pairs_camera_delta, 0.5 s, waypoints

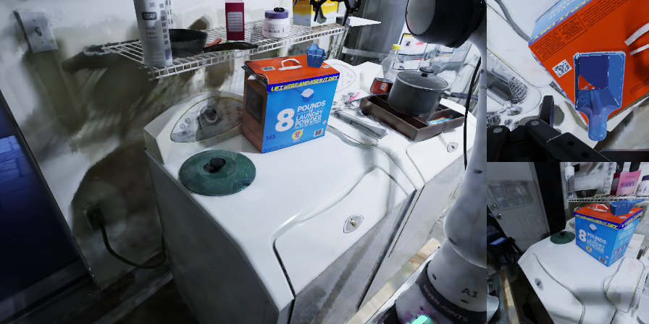R 266 -433 885, -11 74 67, -98 -17 3, 84. Camera 563, 2 -81 -58

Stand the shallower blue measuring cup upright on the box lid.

position x=+1 y=-6 z=-1 rotation rx=-0.2 ry=-0.3 rz=-0.2 grip=+1
